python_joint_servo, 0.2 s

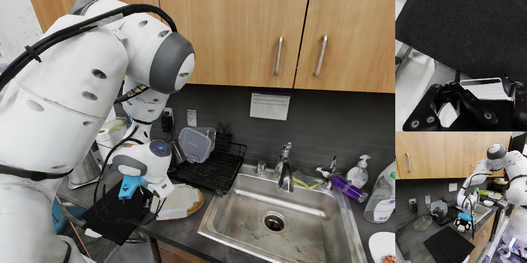R joints -35 40 45 -147 70 185 -5, 375 114 181, 5 40 -91, 89 40 22, 68. Camera -61 -336 808, 81 36 -46, 38 -93 -6
arm.servo_j([-0.619, 0.700, 0.794, -2.564, 1.216, 3.223, -0.095])
arm.gripper.move(0.068)

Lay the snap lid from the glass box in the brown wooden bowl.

arm.gripper.move(0.088)
